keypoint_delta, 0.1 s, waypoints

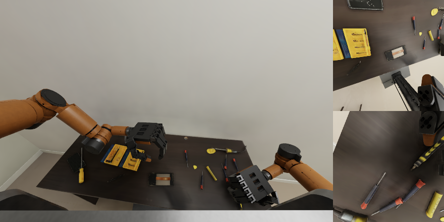R 399 783 167, -14 99 4, 96 14 -23, 37, tips -96 -77 146, -94 -113 150, -71 -130 148, -37 -90 43, -19 -109 35. L -57 546 275, 19 86 -47, 93 0 37, 43, tips -95 76 147, -99 119 151, -75 137 150, -37 91 43, -19 109 35. Base. Camera 804, 0 66 75, 100 0 0

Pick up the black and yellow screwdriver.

R500502500504500498496499501t500500500m500500500r499500499l500500499 L499501500496500499505500503t500499501i501499500m500499500r500500499l500500499 B500500500
